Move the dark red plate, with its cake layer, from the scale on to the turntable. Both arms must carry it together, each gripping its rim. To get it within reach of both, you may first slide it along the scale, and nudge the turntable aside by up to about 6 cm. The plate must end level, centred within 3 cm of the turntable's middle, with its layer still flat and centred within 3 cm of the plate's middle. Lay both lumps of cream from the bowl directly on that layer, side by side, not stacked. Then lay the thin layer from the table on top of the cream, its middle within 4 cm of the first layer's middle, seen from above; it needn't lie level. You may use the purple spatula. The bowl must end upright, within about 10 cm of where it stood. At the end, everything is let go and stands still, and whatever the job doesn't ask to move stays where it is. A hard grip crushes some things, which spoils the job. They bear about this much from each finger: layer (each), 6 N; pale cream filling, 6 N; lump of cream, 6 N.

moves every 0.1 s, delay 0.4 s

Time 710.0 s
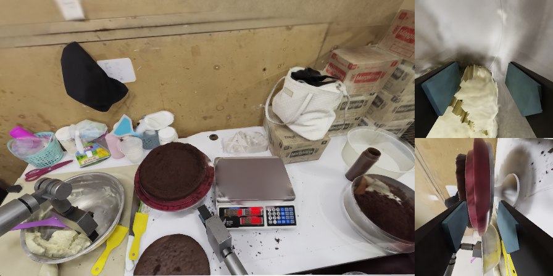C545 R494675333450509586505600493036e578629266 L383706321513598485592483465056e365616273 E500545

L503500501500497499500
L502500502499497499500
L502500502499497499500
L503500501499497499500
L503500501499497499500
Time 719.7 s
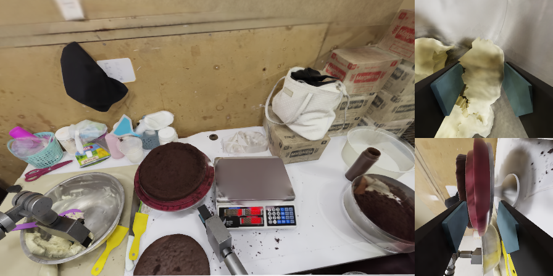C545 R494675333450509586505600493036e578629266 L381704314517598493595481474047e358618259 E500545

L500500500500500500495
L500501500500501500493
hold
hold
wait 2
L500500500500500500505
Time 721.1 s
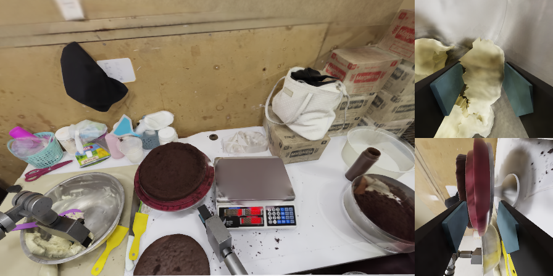C545 R494675333450509586505600493036e578629266 L381704314517598493595481474045e358618259 E500545

L500500500500500500505
L500500500500500500505
L500500500500500500495
L500500500500500500493
hold
hold
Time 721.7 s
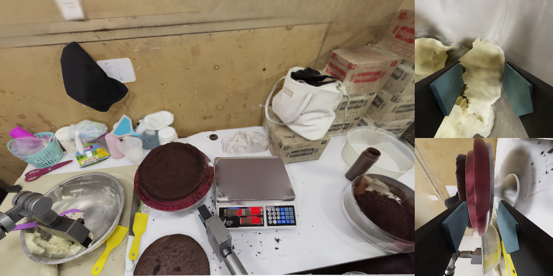C545 R494675333450509586505600493036e578629266 L381704314517598493595481474049e358618259 E500545

hold
hold
L500500500500500500505
L500500500500500500505
L500501500500500500495
L500501500500500500493
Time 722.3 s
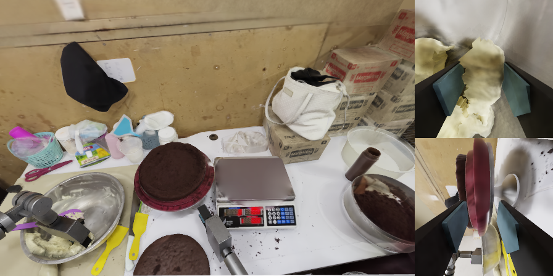C545 R494675333450509586505600493036e578629266 L381704314517598493595481474044e358618259 E500545

hold
hold
hold
hold
L500500500500500500505
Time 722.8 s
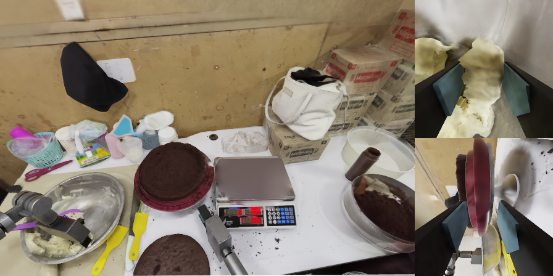C545 R494675333450509586505600493036e578629266 L381704314517598493595481474044e358618259 E500545

L500500500500500500505
L500500500500500500495
L500500500500500500493
hold
hold
hold
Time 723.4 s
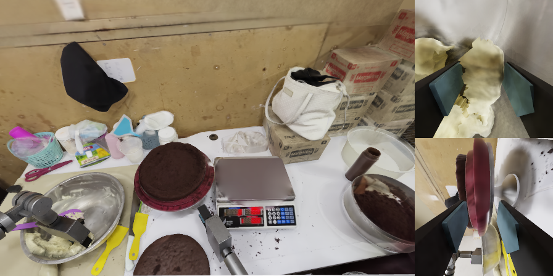C545 R494675333450509586505600493036e578629266 L381704314517598493595481474046e358618259 E500545

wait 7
L499494500
L499488501
L499487501
L501488502
L504488503
L505488504
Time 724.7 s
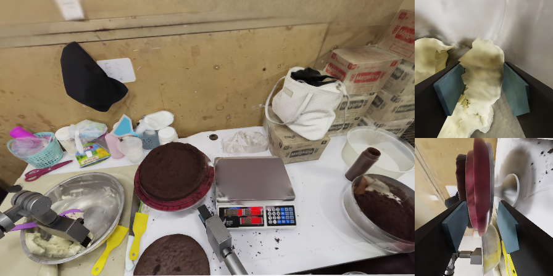C545 R494675333450509586505600493036e578629266 L381702314517598493595481473044e357617259 E500545

L505488504
L504490503
L505491503501500500500
L507490504
L508490505
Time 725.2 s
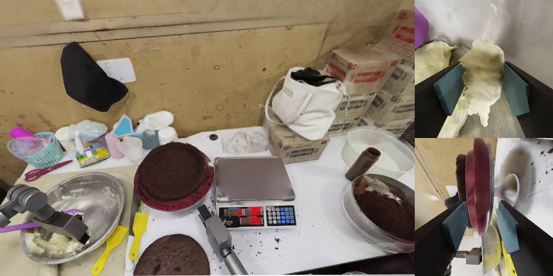C545 R494675333450509586505600493036e578629266 L382695315517598493595481474044e356616260 E500545

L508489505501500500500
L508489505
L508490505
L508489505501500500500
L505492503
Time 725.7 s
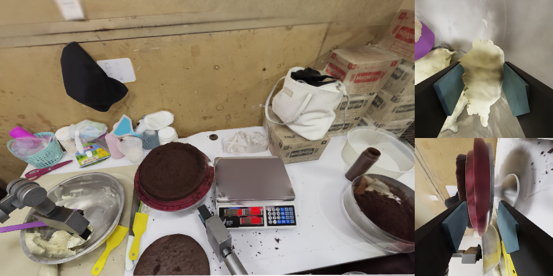C545 R494675333450509586505600493036e578629266 L386689317518598494595481474044e356615261 E500545

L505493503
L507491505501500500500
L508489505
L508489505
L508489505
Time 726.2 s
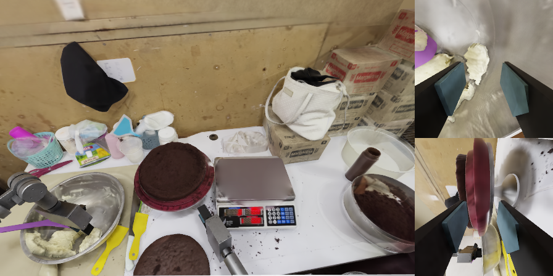C545 R494675333450509586505600493036e578629266 L389685319517598495595482474043e357615264 E500545

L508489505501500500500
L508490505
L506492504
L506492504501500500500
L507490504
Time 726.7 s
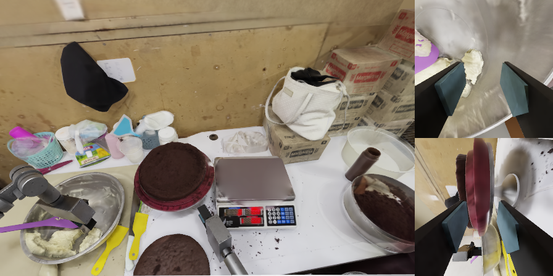C545 R494675333450509586505600493036e578629266 L393679322517598496595482474043e358614267 E500545

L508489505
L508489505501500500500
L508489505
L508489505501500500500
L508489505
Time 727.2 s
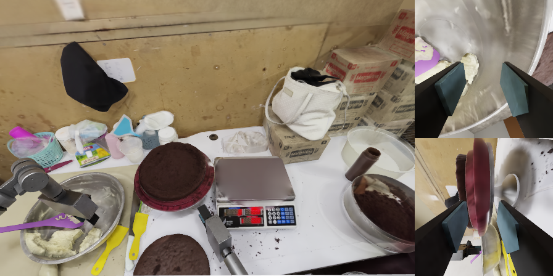C545 R494675333450509586505600493036e578629266 L397674324517599497595483474043e359613270 E500545

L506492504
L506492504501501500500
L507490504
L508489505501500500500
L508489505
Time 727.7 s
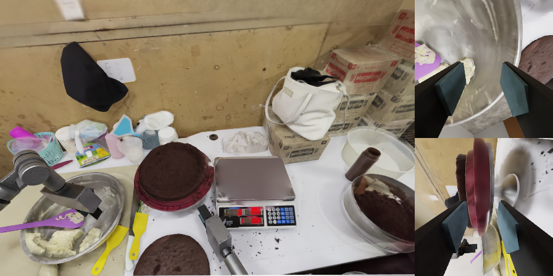C545 R494675333450509586505600493036e578629266 L401668327517599498595483473043e361612274 E500545

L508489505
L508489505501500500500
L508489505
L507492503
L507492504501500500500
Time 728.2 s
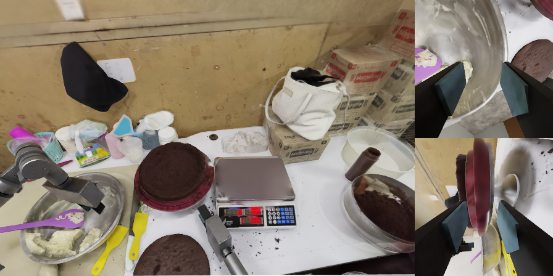C545 R494675333450509586505600493036e578629266 L404663329517599499595484473043e363611277 E500545

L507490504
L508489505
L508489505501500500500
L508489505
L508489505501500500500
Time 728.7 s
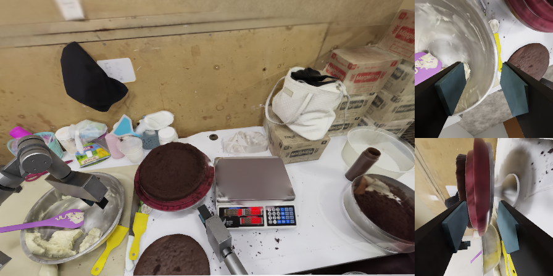C545 R494675333450509586505600493036e578629266 L408657331517599501595484473043e366610281 E500545

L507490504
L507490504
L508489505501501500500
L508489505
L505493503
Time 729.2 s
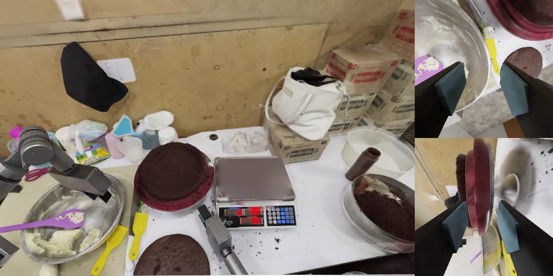C545 R494675333450509586505600493036e578629266 L412652333516599502595485473043e368608286 E500545

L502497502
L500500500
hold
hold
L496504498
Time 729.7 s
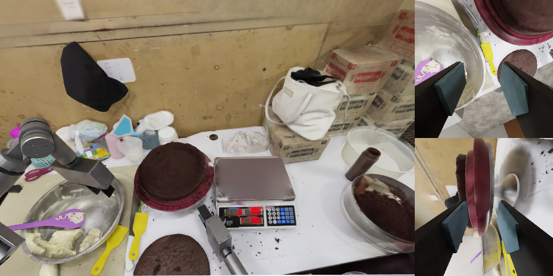C545 R494675333450509586505600493036e578629266 L415647335517599503595485471043e370606289 E500545

L492507495500500501500
L490508493499501502500
L493506496
L493506496500500501522
L490507494500500502522
L489508494499501502509
L490509494
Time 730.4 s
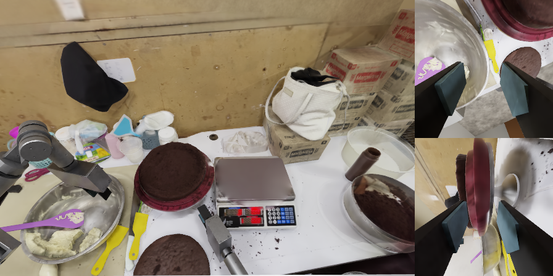C545 R494675333450509586505600493036e578629266 L412649333515599502595486471043e368607287 E500545

L490509494499501501500
L489509493499501502500
L490507494
L491508494499501501500
L491510495499501502500
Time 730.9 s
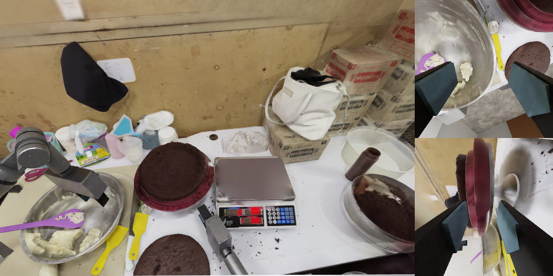C545 R494675333450509586505600493036e578629266 L407654330512599500594489469064e365608283 E500545

L491511495
L491510494499501502500
L490510494
L491510495499501501500
L491511495499501502500
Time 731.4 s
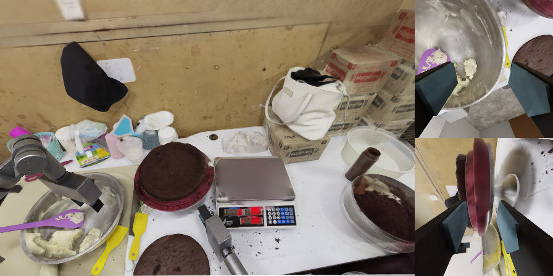C545 R494675333450509586505600493036e578629266 L402658327509600499594491468064e362609280 E500545

L494508496
L495508496
L493511496499500501500
L492512496
L493512496499501501500
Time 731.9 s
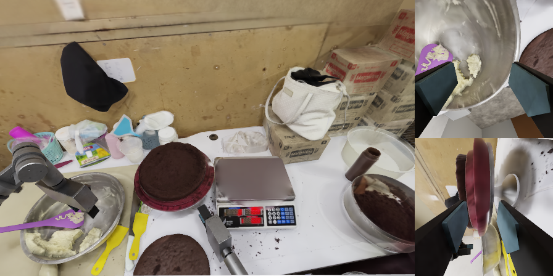C545 R494675333450509586505600493036e578629266 L397663325506600498594493467064e360610276 E500545

L493513496
L493513496499501501500
L495508497
L497508498
L496512498500500501500
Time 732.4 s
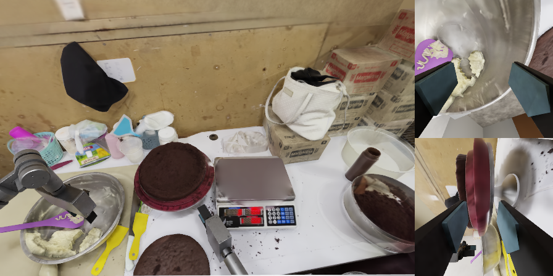C545 R494675333450509586505600493036e578629266 L394669323505600497594494466064e359611274 E500545

L494513497
L495513497499501502500
L495514497
L495514498
L496509498
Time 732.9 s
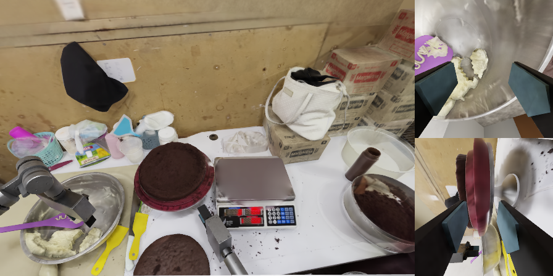C545 R494675333450509586505600493036e578629266 L391674322504600496594495466064e358612271 E500545

L497508498499500501500
L496510498
L496511498500501501500
L497510498
L497509498
